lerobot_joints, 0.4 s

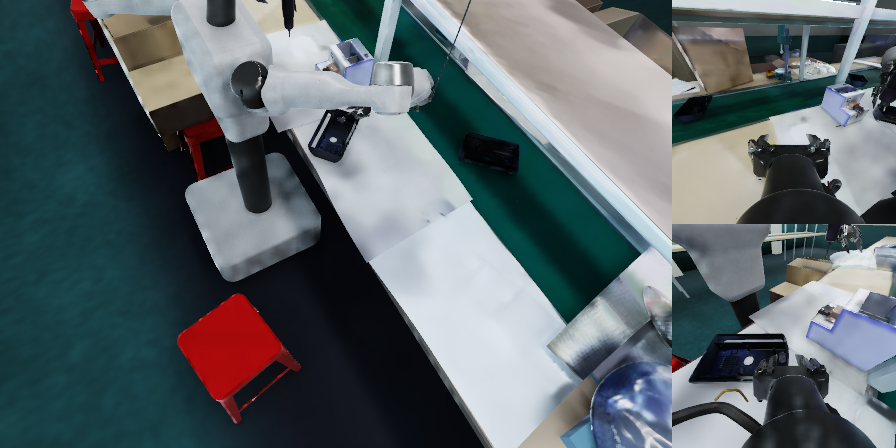R joints -129 -47 68 90 55 31 -66, 347 -121 46, -46 54 -70, 75 66 1, 43. L joints 136 -50 -110 -123 -56 32 48, 297 441 167, 75 -32 -58, -39 -92 1, 88. Camera -235 -961 1102, 27 38 -88, 87 -48 6
{"right_j1.pos": -129.0, "right_j2.pos": -46.7, "right_j3.pos": 67.7, "right_j4.pos": 89.8, "right_j5.pos": 55.2, "right_j6.pos": 30.9, "right_j7.pos": -66.2, "right_grip.pos": 49, "left_j1.pos": 136.4, "left_j2.pos": -50.3, "left_j3.pos": -110.3, "left_j4.pos": -123.1, "left_j5.pos": -56.3, "left_j6.pos": 31.9, "left_j7.pos": 48.4, "left_grip.pos": 100}

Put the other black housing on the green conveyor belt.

{"right_j1.pos": -131.3, "right_j2.pos": -46.7, "right_j3.pos": 68.8, "right_j4.pos": 90.2, "right_j5.pos": 53.9, "right_j6.pos": 30.3, "right_j7.pos": -65.0, "right_grip.pos": 0, "left_j1.pos": 136.4, "left_j2.pos": -50.3, "left_j3.pos": -110.3, "left_j4.pos": -123.1, "left_j5.pos": -56.3, "left_j6.pos": 31.9, "left_j7.pos": 48.4, "left_grip.pos": 100}
